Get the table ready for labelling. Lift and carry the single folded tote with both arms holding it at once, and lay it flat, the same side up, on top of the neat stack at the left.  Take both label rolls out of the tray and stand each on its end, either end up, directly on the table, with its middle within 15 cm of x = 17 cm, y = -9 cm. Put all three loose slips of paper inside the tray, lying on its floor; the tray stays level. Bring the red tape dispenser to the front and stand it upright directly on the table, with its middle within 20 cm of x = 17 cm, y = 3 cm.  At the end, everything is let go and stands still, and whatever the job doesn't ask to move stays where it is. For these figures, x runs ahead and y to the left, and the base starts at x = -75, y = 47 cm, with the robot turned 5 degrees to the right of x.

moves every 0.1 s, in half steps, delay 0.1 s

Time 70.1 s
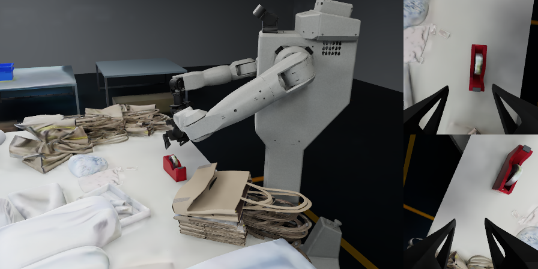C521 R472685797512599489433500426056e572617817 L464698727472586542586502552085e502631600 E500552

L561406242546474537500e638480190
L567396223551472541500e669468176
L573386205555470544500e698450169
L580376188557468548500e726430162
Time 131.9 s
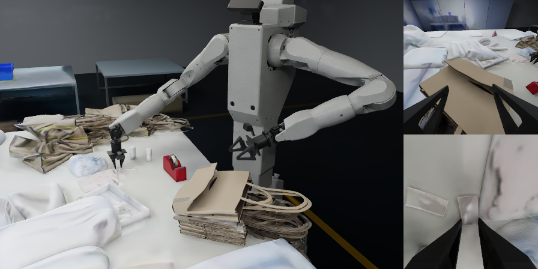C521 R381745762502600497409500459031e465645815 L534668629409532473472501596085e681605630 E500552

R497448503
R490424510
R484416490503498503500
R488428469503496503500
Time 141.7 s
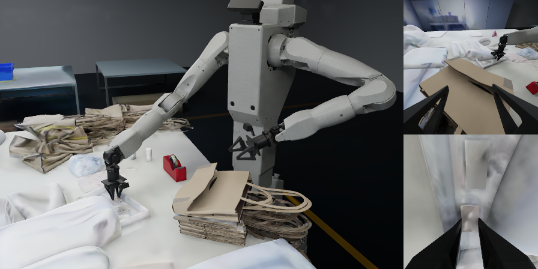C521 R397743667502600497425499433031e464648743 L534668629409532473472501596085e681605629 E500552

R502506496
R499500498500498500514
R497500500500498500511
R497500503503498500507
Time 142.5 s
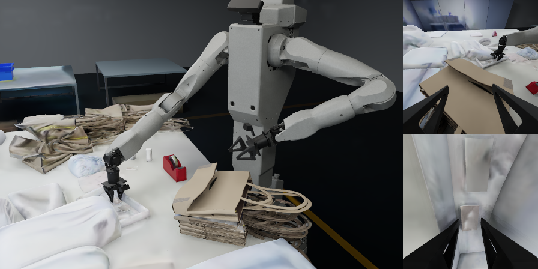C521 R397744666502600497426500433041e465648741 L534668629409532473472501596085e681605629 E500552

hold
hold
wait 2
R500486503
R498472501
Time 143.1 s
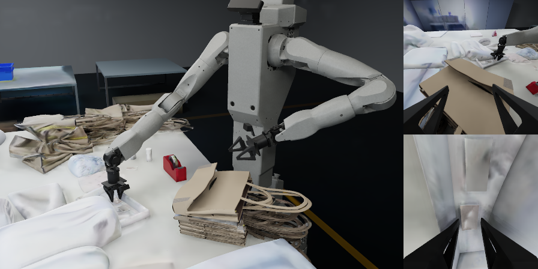C521 R398743666503600498427501432041e464648742 L534668629409532473472501596085e681605630 E500552

R496446508
R492432525498500501500
R490444567498488501500
R493472612501478502500
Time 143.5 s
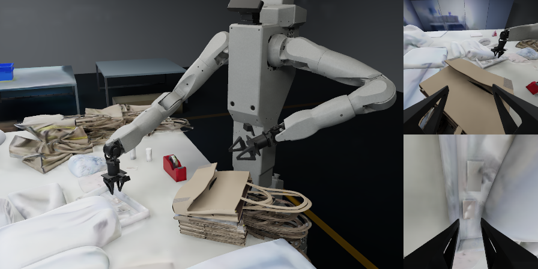C521 R398728666502600495430498428041e462649753 L534668629409532473471501596085e681605630 E500552

R496500647503472500500
R495512612504484499500
R496508613504482499500
R504500613500474500505
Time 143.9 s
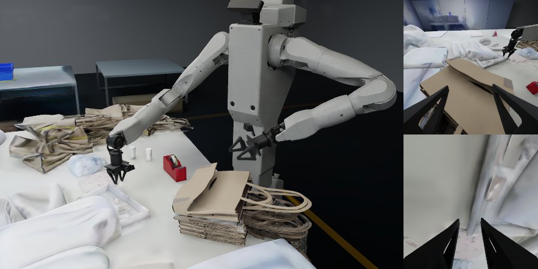C521 R398730690503600499442501419041e459649776 L534668629409532473472501596085e681605630 E500552

R504492581497480500505
R490498611503482503500
R498502625503474500500
R506502590502478499500
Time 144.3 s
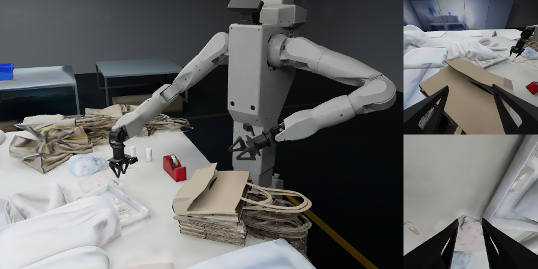C521 R399727704503600497455499411046e457646791 L534668629409532473472501596085e681605629 E500552

R495504612503480500500
R499500617500474500508
R501492590500480500508
R491498613505482503505
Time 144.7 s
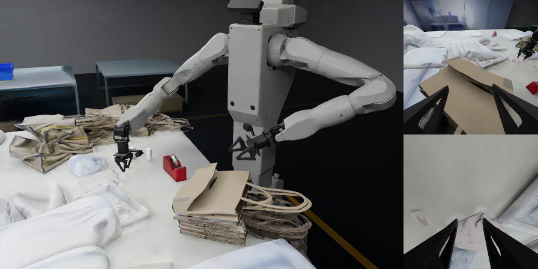C521 R399727726504600499472500404053e457639809 L534668629409532473472501596085e681605629 E500552

R500500570501486502500
R505496586502480499500
R501500568502486499500
R499496591503482500500
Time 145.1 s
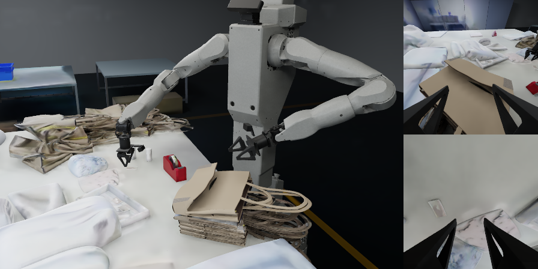C521 R400727739504600499485500401053e456630821 L534668629409532473472501596085e681605629 E500552

R497498569501486502500
R499502588503482500500
R499508607503476500500
R501532590503482500500
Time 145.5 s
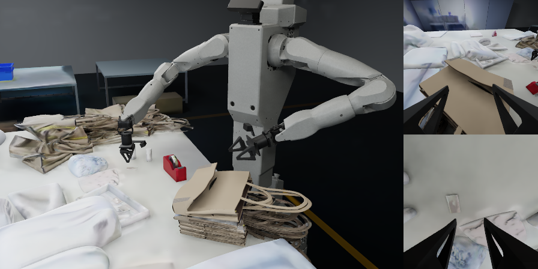C521 R400727753504600498498498400053e455623829 L534668629409532473472501596085e681605629 E500552

R496554565506492501500
R505558519
R515548493
R507524487
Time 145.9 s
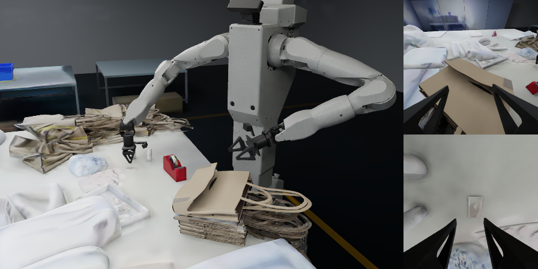C521 R401737763504600502502502400053e456621832 L533668629409532473472501596085e681605629 E500552

R496506493
R493498498
R493496501
R493498501
R496498501
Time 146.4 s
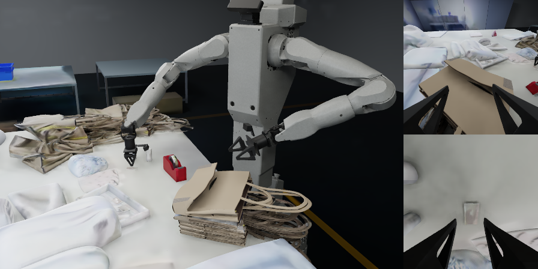C521 R401738762504600501502501400053e457624831 L533668629409532473472501596085e681605629 E500552

hold
hold
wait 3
R500518497500500500495
R499536496500502500495
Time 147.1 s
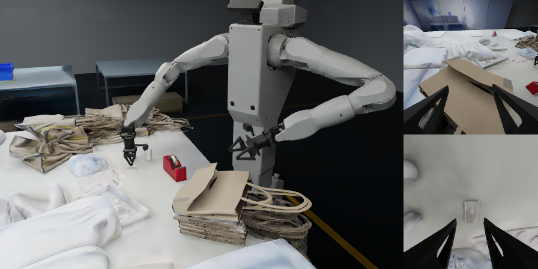C521 R401738762504600501502501400052e457624830 L533668629409532473472501596085e681605629 E500552

R501542494
R512540490
R512530493
R505520496
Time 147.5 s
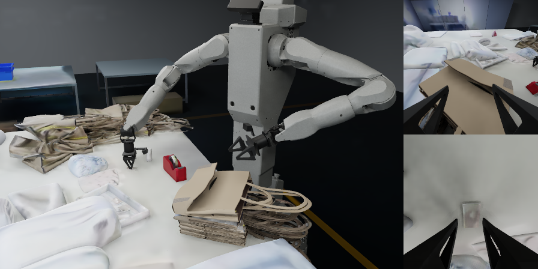C521 R400745762504600501501501400048e458628828 L533668629409532473472501596085e681605629 E500552

R503512497
R502510496
R505508496
R505506496
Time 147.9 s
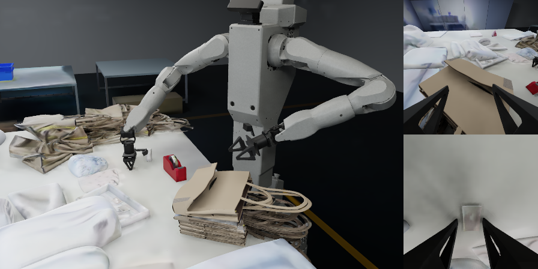C521 R400745762504600501501501400048e459629827 L533668629409532473472501596085e681605629 E500552

R505506496500500500480
R505506496500500500480
R505506496498502501490
R505506493
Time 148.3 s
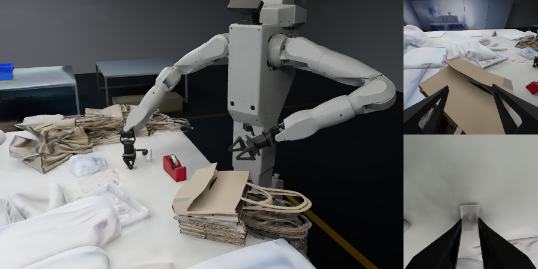C521 R400745762503600502501502400031e459629827 L533668629409532473472501596085e681605629 E500552

R503506495
R502504493
R503504495
R502504496
R502504496
R502504496
R503504495
R502504496
R502504496
R502504496
R502504496
R503504495
R503504495
R502504496
R502504496
R501492494
R502480496
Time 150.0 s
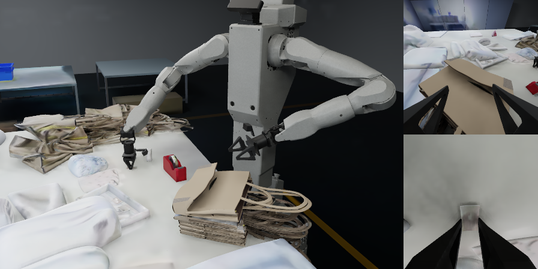C521 R399745762502600501500501400031e458628828 L533668630409532473472501596085e681605629 E500552

R502452499
R495426507
R481422492504506502500
R477432472504512502500
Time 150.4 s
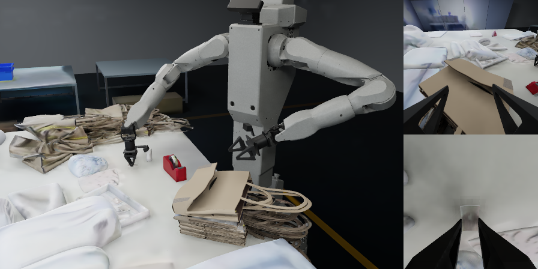C521 R401735760504600500498500400031e457626829 L533668630409532473472501596085e681605629 E500552

R481462426501520502500
R484478389497528500500
R483494362496534498500
R484498363496534498500
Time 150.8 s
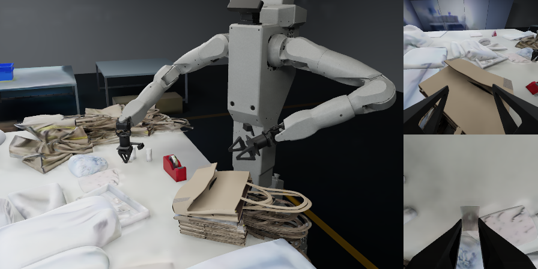C521 R397729746502600501482501402031e456629823 L533668630409532473472501596085e681605629 E500552

R484496410499522498500
R483494403497522500500
R475494397500530500500
R475500381500536500500
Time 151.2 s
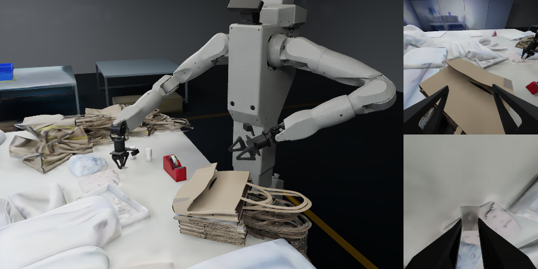C521 R391730725502600500460501408031e456640804 L534668629409532473472501596085e681605629 E500552

R493496405496520498500
R491492404499520498500
R476494404502530499500
R471500387503536500500
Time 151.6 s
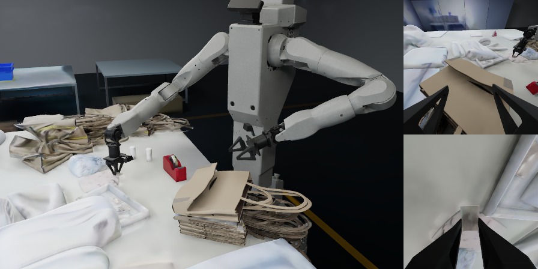C521 R388730707502600499443501418031e456646785 L534668629409532473472501596085e681605630 E500552

R491494399497520500500
R494494407496518498500
R481502420499524498500
R483524441503522497500
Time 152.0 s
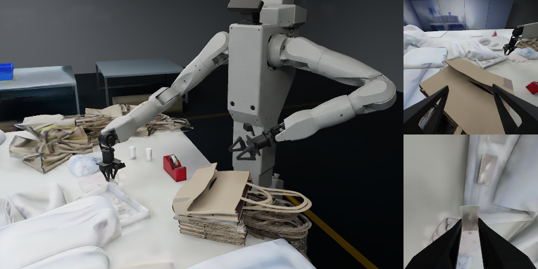C521 R385729687501600497430498428031e457647765 L534668629409532473471501596085e681605630 E500552

R496528444502512499500
R503538469
R500544490
R498542507
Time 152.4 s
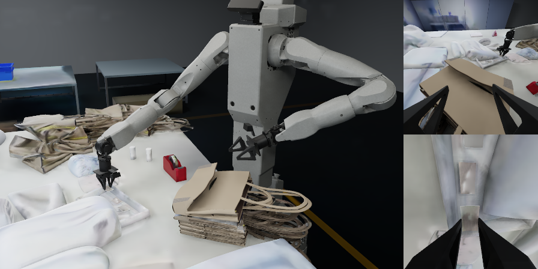C521 R384735677501600495427498432031e458646751 L534668629409532473471501596085e681605630 E500552

R499540514
R502528509
R504522505
R502510499
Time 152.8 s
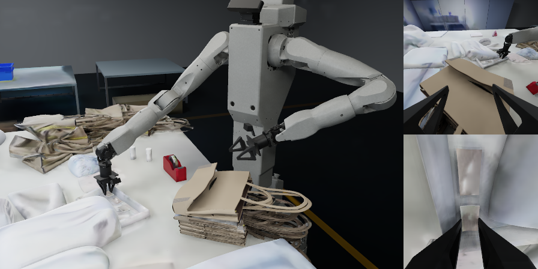C521 R385743680502600498426500433031e460645746 L534668629409532472471501596085e681605630 E500552

R497502497
R498500501499500498511
R498502507502500499511
R499504508502500499507
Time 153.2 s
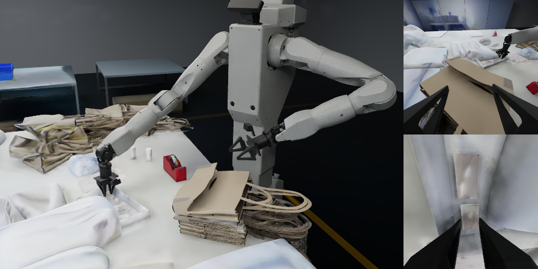C521 R385743679501600497426499433040e460645744 L534668629409532472471501596085e681605630 E500552

R499504508
R498500504
R498500504
hold
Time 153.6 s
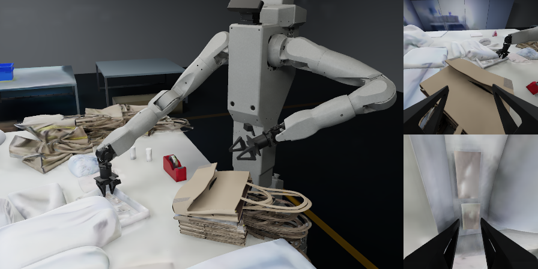C521 R385744679502600497426499433041e460645745 L534668629409532472471501596085e681605630 E500552

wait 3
R501490502
R501480502
R497452500
R495432507
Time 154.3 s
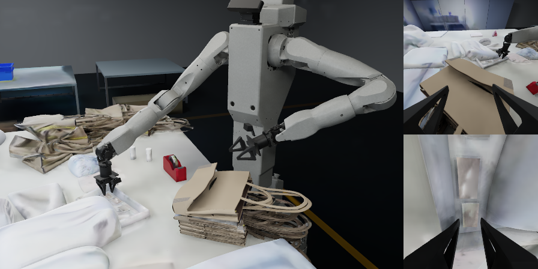C521 R385738678502600497427500432041e459645749 L534668629409532472471501596085e681605630 E500552

R498416514
R503410523
R513406528
R519402531
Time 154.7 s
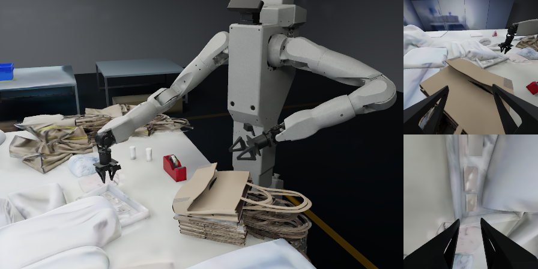C521 R387720680502600497427500432041e455645762 L534668629409532472471501596085e681605630 E500552

R524406532
R522412531
R514440524
R508462517
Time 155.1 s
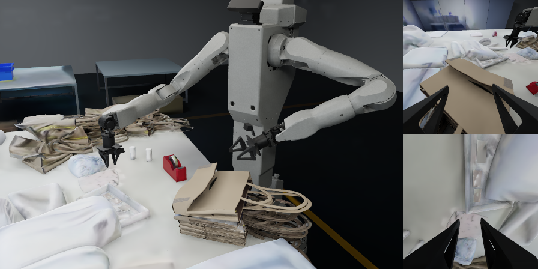C521 R391702685501600497427499432041e453643774 L534668629409532472471501596085e681605630 E500552

R506486511e486486524
R507500505e490490516
R498502504
R494496502
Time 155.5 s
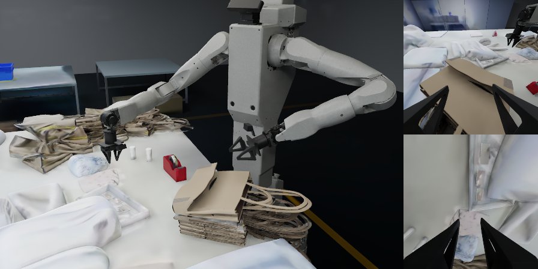C521 R393701686503600498427500432041e451642777 L534668629409532472471501596085e681605630 E500552

hold
R497500503
hold
hold
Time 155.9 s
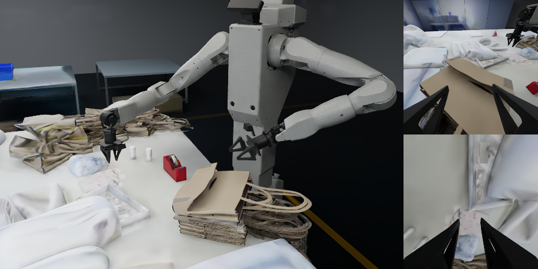C521 R392701686502600497426500432041e451642778 L534668629409532472471501596085e681605630 E500552

hold
hold
hold
hold
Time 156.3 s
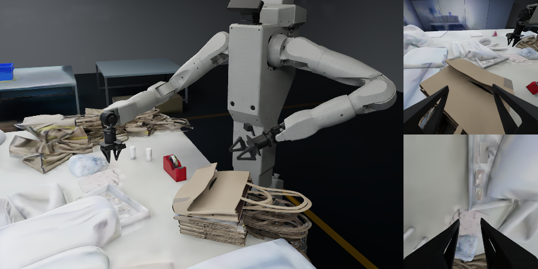C521 R392701686502600497426500432041e451642778 L534668629409532472471501596085e681605630 E500552

hold
hold
hold
hold
